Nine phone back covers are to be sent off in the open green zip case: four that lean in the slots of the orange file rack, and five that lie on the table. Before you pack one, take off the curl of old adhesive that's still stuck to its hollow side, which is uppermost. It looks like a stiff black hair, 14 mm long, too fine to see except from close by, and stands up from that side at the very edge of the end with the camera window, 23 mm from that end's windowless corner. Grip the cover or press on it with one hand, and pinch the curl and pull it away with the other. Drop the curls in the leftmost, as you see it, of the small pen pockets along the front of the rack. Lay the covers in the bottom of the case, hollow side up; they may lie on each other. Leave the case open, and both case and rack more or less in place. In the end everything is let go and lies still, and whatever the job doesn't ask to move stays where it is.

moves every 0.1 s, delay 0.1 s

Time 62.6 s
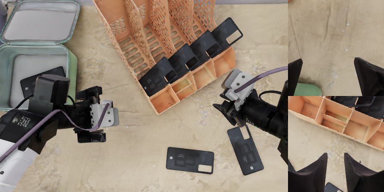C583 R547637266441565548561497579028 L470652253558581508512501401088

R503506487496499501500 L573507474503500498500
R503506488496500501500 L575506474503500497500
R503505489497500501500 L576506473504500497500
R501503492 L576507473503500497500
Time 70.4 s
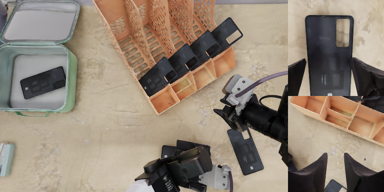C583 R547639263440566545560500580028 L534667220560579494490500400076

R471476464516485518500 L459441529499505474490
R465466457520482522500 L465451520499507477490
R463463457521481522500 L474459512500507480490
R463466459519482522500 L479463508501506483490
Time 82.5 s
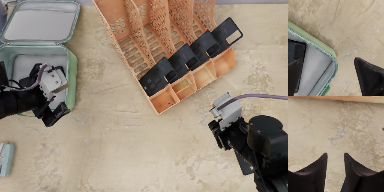C583 R552654249468578554584497555028 L437648268548582531557498418088

R570531452488515491500 L497498501503494503500
R564529456489514491500 L495497502503495503500
R558527459490512492500 L495497502503496502500
R543530468492509494500 L495498502503496502500
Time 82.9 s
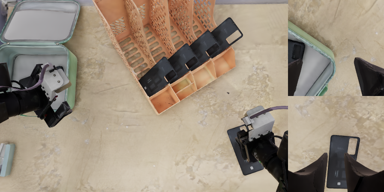C583 R575660240485583554592492538028 L438648268547582532559498419088

R530534474494507496500 L495498502503496502500
R513535478494503498500 L496498502503497502500
R505532483495501500500 L497498502503498502500
R502521490497500500500 L498499502
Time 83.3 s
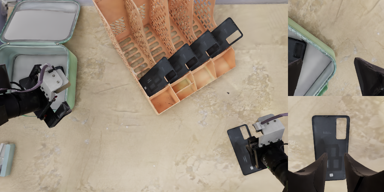C583 R584667234492586550595491531028 L437647269545582535561500421088

R502515493
R500511493
R500510493
R500511491497501501500
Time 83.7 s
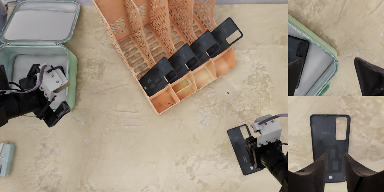C583 R584669234492586550594490531028 L436647269544582537562502421088

R500511491497501501500
R500510491497501501500
R499506494
R499503498
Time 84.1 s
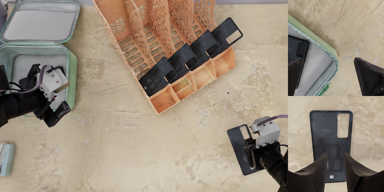C583 R585671232493587549595491531028 L436647269544582537562502421088

hold
hold
hold
hold
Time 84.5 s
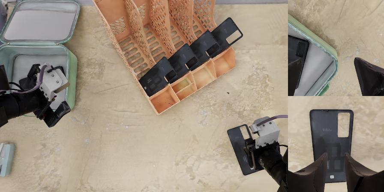C583 R585672232493587548595491531028 L436647269544582537562502421088

R499503499498500501540
R498505499496500501540
R498508498495501501540
R498507499495501501522
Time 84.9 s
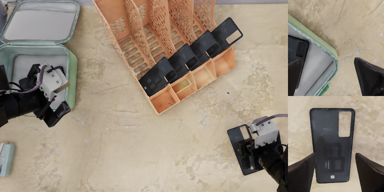C583 R584673231492589546595492531069 L436647269544582537562502421088

R499505501496501501517
R499505502496501501507
R499504503496501501500
R499502505497501501500
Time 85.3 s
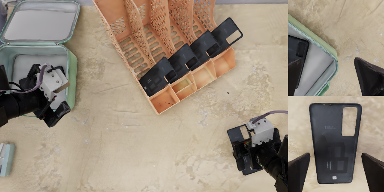C583 R584677229491591540595496531088 L436647269544582537562502421088

R500500506498502501500
R500498508499502500500
R500498508499502500500
R500500507498501500500
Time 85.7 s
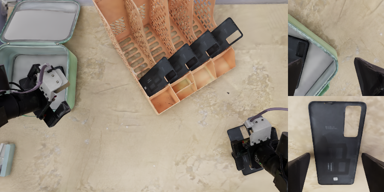C583 R584679229490593536595498531088 L436647269544582537562502421088

R501501507498501500500
R501503506497501500500
R501502505
R501502504
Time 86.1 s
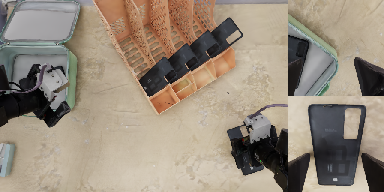C583 R584679230489594534595500531088 L436647269544582537562502421088

R500502502
R500502501
R500502501
R500502501
R500502501
R500502501
R500502501499501500472
R500502501499501500472
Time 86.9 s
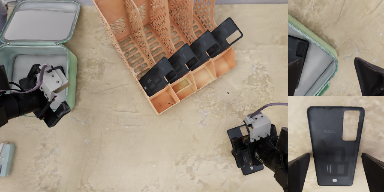C583 R584679230489594534595500531084 L436647269544582537562502421088

R500502501499501499480
R500502500499501499486
R500502500499501499486
R500502500499501499486
R500502499
R500502498498501500490
R499495494496502500490
R499487490494502500490
R493478494496507500490
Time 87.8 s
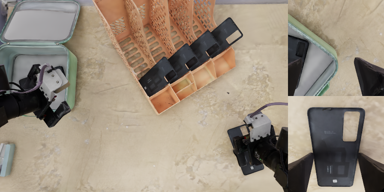C583 R584679230489594534595500531076 L436647269544582537562502421088

R488468500499513500490
R474470505502515499490
R464476505502516499490
R462485501500516500490
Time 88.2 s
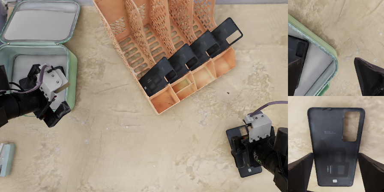C583 R578673230490594534596500527076 L436647269544582537562502421088

R462489499499518500490
R463489502500519499490
R461488504501518499490
R459489505502517499490
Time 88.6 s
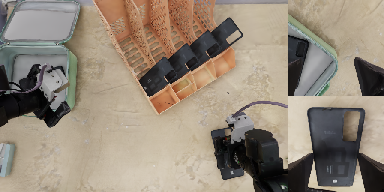C583 R564673228492594533598502520076 L437647269544582537562502421088

R460490504502518499490
R460490505502518499490
R459489505502518499490
R459489506502518499490
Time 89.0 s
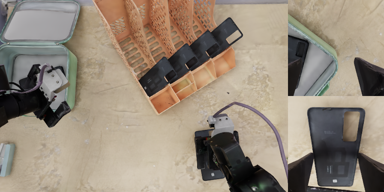C583 R550672227494594532599502512076 L437647269544582537562502421088

R460489505503517499490
R460490504503517498490
R460490503503516498490
R461490503502516498490
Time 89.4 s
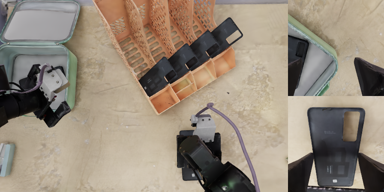C583 R536672227497595532600502503076 L437647269544582537562502421088

R461489503502515498490
R461489503502516497490
R463489502503515497490
R463490501503514497490
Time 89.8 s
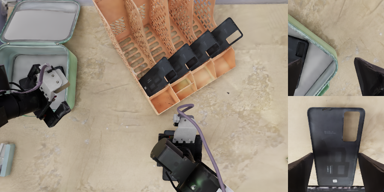C583 R521671226499595531600503494076 L437647269544582537562502421088

R464490501503513497490
R467490503503512497490
R468493504504510497490
R474495505504508498490
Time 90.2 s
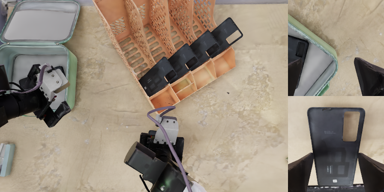C583 R507671226501595531599504486076 L437647269544582537562502421088

R478496505504507498490
R488495505504506498490
R494499505504505497490
R500502504504503497490
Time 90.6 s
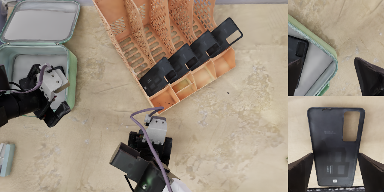C583 R500672226501595532598505482076 L437647269544582537562502421088

R500505504504503497490
R500505504504502497490
R500504504504502497490
R503505503504502497490
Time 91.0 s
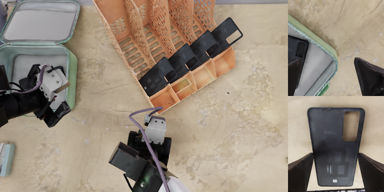C583 R499675226502595531598504481076 L437647269544582537562502421088

R505505502504502496490
R507507501503502496490
R508508500503502495490
R508506500503502495490
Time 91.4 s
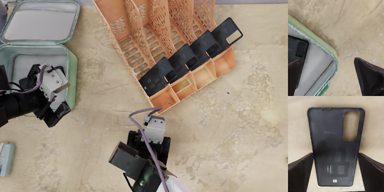C583 R499676226502595532598505481076 L437647269544582537562502421088

R507503501503502495490
R506501502503501496490
R506500502503501496490
R506500502503501496490
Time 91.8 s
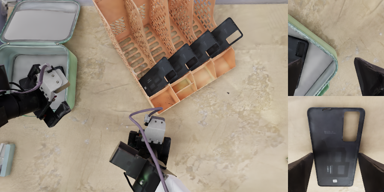C583 R499677226502595531598504481076 L437647269544582537562502421088

R505500501503501496490
R505500500502501497490
R504500499
R504500499
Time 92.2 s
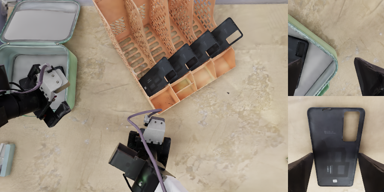C583 R500677227504594534598503480076 L437647269544582537562502421088

R503500499
R502500499
hold
hold
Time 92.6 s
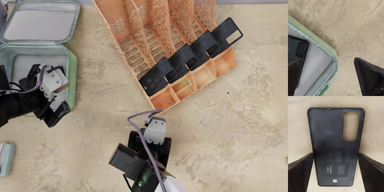C583 R500677227505594535598502480076 L437647269544582537562502421088

hold
hold
R500500500500500500514
R500500500500500500514
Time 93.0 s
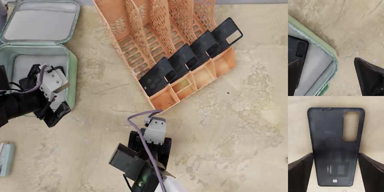C583 R500677227506594534598502480076 L437647269544582537562502421088

R500500500500500500512
hold
hold
hold
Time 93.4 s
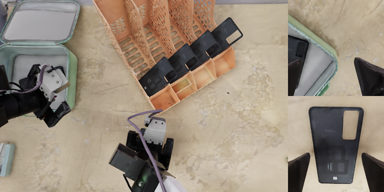C583 R500677227506594534598501480088 L437647269544582537562502421088

hold
R502498499499500499500
R504497497
R506483494498500497500 L501500500500499500500
R507468491498500497500 L502500500500497500500
R499452499504495502500 L510499497500491499500
R487438508511489509500 L518498493500485498500
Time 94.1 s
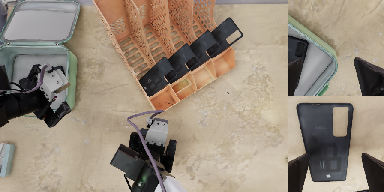C583 R504676224511594531598495480088 L437648268544582536562501421088

R493436512518479514500 L533495484501480498500
R504439513522471514500 L543488479504475498500
R516449511525466512500 L549486477507472498500
R520455512526463511500 L550489479508470497500
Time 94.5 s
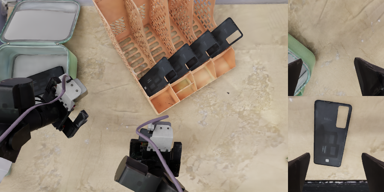C583 R506661225496590543600506496088 L450651259542583536569496428088

R516458514528462512500 L548498481507468497500
R514457516529461513500 L547504483506466496500
R511455513528459514500 L546507483506465496500
R508454510528457514500 L547507484507465495500
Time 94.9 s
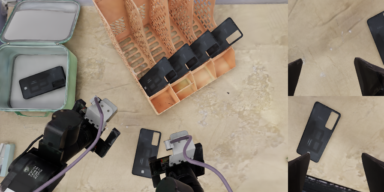C583 R517652226473578556595512529088 L468655246535584541580496440088

R506453507528456515500 L547505484508465494500
R505453504529454515500 L548506484508465493500
R505452501530453516500 L546510485507467494500
R505451498532451516500 L543512486506469495500
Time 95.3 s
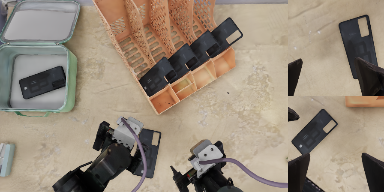C583 R526642228447561558579513559088 L486660234527584547590496456088

R507451497532453516500 L540508493508473494500
R508452497533454515500 L541499500509477492500
R506456497530460513500 L532498508510482492500
R504461497528464511500 L523501513510486492500
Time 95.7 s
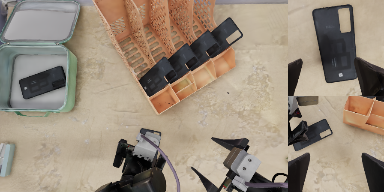C583 R535632232425542552559506580088 L497668224518585549595497470088

R499466496523471508500 L512502515509489494500
R498468498519478507500 L506502516508491496500
R495469498516483505500 L502499514507492497500
R494472498514487504500 L500497513507493498500
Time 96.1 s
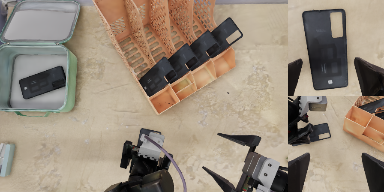C583 R539629233415532542544499590088 L501671224518584552597495475088

R493475497512489504500 L500495512507494498500
R494478498510492503500 L500494513507494498500
R495479499509493503500 L499494512507494499500
R495479499509494503500 L499494512507494499500
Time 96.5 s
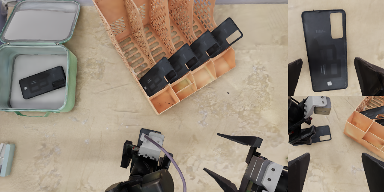C583 R538627232413529539539496592088 L501672225518583552597494476088

R496481500508494503500 L499495511506495499500
R497487499506496502500 L499496508505496499500
R498492500504498502500 L499497505503498500500
R499496501 L499499503
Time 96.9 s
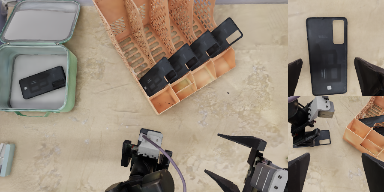C583 R537623232410525536535492593088 L501671227516581557598494480088

R499498501
hold
R500502501
R500504500
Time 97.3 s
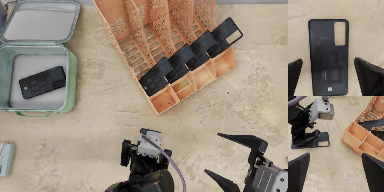C583 R537622232410523536534489593088 L501670228516580558598495481088

R500504500
R500505499
R501505499497501499500
R501505499
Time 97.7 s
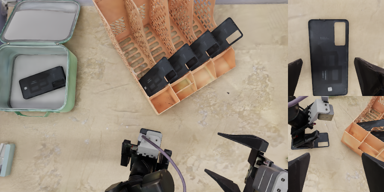C583 R537621233410523536534489593088 L501670228516580558598495481088

R501505499
R501504499
R501504499
R501504499
R500502500
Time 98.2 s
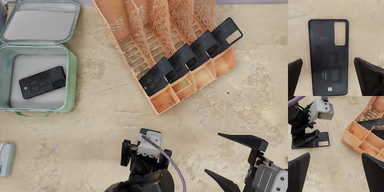C583 R537622233410524536535490593088 L501670228516580558598495481088

hold
hold
hold
hold
